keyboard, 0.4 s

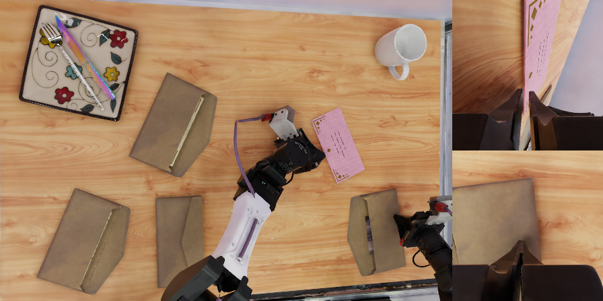R 612 829 -196, -3 79 61, 100 0 5, 0. L 392 838 -30, 79 50 36, 45 -87 22, 9. Camera 857, 18 98 -3, 98 -18 0

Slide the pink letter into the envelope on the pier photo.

L> d1 f7 s1 x1
